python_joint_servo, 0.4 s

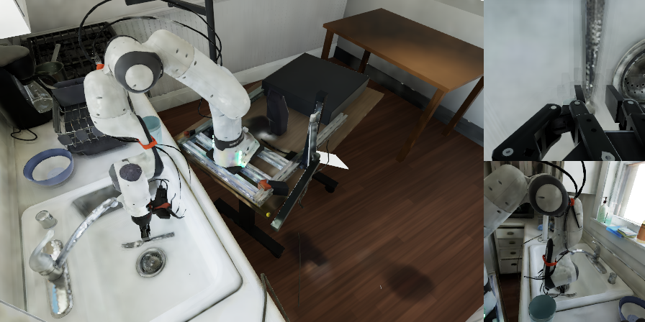R joints -24 43 5 -130 -94 181 107, 446 -28 -151, 14 4 -99, 51 85 11, 29. Camera 596 597 864, -51 -44 -74, -66 75 0
arm.servo_j([-0.415, 0.756, 0.095, -2.264, -1.648, 3.164, 1.862])
arm.gripper.move(0.029)

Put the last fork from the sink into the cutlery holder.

arm.servo_j([-0.414, 0.818, 0.102, -2.205, -1.740, 3.147, 1.954])
arm.gripper.move(0.028)
